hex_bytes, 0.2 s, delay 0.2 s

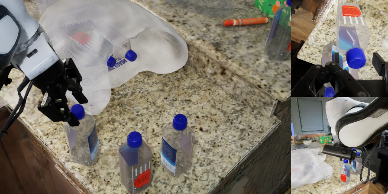R -147 675 561, 40 91 -8, 20 0 98, 56. Camera 845, 0 75 67, 100 0 0

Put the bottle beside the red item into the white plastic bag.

80280B7FE7F77FE802CEB
